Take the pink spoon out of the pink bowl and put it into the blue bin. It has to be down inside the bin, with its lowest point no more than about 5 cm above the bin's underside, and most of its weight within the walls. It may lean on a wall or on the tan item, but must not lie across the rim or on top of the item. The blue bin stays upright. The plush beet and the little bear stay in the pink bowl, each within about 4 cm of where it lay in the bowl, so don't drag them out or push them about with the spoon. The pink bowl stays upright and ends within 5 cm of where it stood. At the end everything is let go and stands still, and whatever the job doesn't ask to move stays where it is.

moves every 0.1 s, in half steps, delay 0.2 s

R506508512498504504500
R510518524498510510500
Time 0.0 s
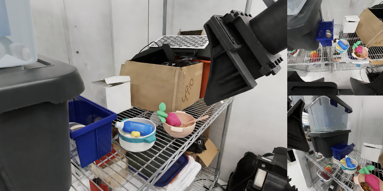C521 R529523321444564552568500574074

R523538540492518516495
R535566545484524518495
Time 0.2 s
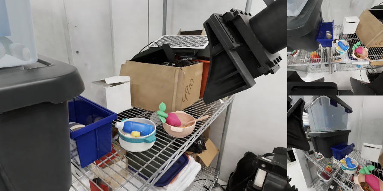C521 R528521324442559556570501571072

R528566525482516510500
R526568524480516514500
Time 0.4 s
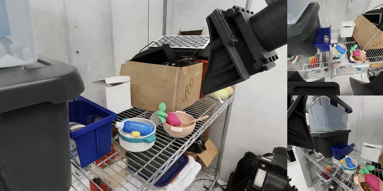C521 R531523329442556559574505567067

R525568536482518520500
R527566530482516514500
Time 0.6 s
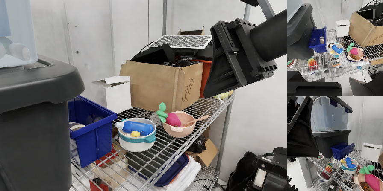C521 R532525331443555561576509564068

R527578528478516514494
R523582536478518518494
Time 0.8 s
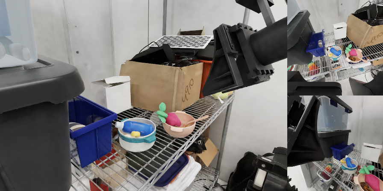C521 R536528336444552564580515558068

R525584528476516514500
R527592528474518514500
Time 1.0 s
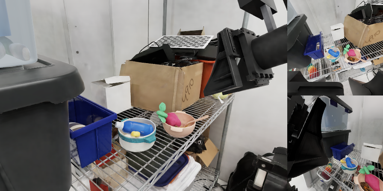C521 R538530342444548567582521553061

R527588536476520520500
R525580528476516516500
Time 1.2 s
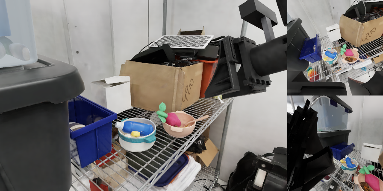C521 R539533344444547568583525550062

R526592526472518517494
R525590532476520522494
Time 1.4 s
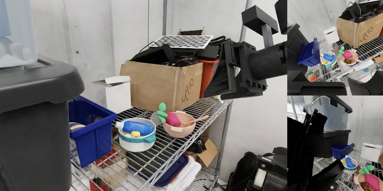C521 R542536349446545571584531544062

R524582524476518518500
R528592523472518519500
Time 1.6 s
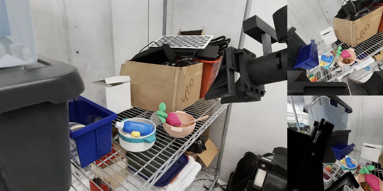C521 R543538354447541574584537540054

R529590531474520522500
R526582524476518518500
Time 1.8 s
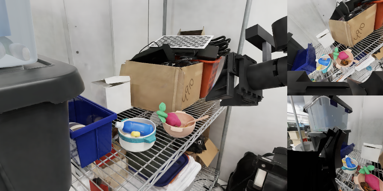C521 R545542357449541575584542534055

R528592521472520521493
R524586526476520522493
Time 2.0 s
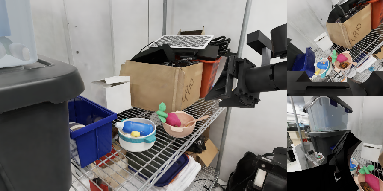C521 R548545362451540578583548528055

R526584524476518520500
R524586514474516516500
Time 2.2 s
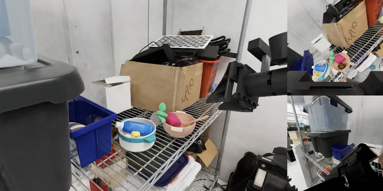C521 R549547366452537580581553524046

R520576508476514516500
R518570508480512514500
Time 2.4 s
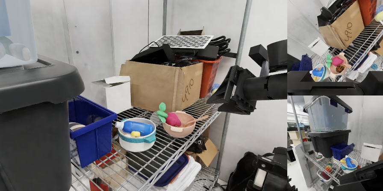C521 R551551369455538581580557518048

R518564504480510512500
R516562500482508510500
